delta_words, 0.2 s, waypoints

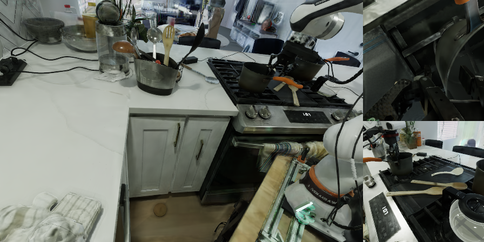R 536 321 855, -12 99 5, -93 -13 34, 40. Camera 449, 10 63 77, 99 -15 0

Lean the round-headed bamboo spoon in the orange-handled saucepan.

R right 1 up 16 near 3 tipaway 0 open 1
